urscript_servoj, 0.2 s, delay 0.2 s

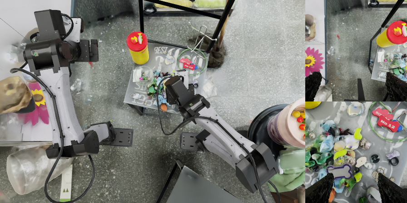R joints 41 60 33 -34 14 26, 214 -79 91, 51 12 -85, 20 -98 -2, 66. L joints 13 77 99 -84 5 10, 273 261 318, 46 2 -89, 3 -100 -1, 94. Camera -30 -17 982, 20 4 -98, 6 -100 -3
servoj([0.7174, 1.0508, 0.5731, -0.5933, 0.2450, 0.4504]) # right
rq_move(76) # right
servoj([0.2271, 1.3422, 1.7240, -1.4706, 0.0889, 0.1694]) # left
rq_move(0) # left

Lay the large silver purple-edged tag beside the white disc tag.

servoj([0.8106, 1.0896, 0.6566, -0.7678, 0.1534, 0.4128]) # right
rq_move(78) # right
